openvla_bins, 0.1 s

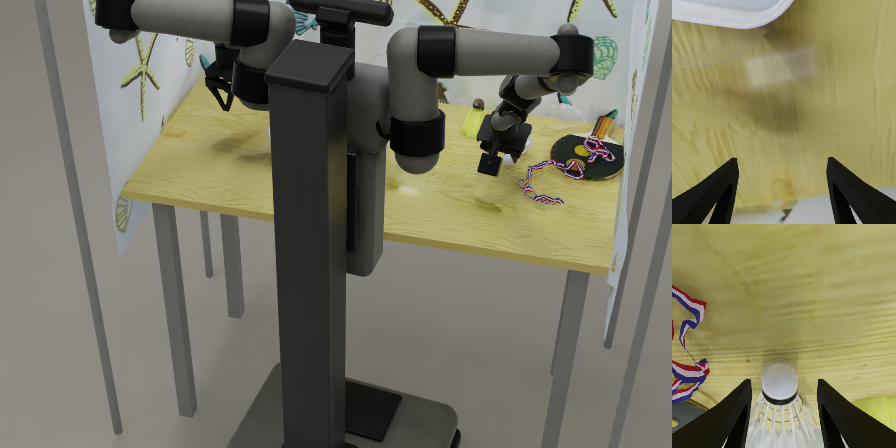R 365 -148 2315, 18 50 85, -90 -26 34, 41. L -222 -267 2315, 1 79 61, -43 56 -71, 56. Base. Camera 1332, 0 -79 -61

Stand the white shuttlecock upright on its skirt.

130 128 129 128 129 128 116 128 128 128 128 128 128 160 128 128 128
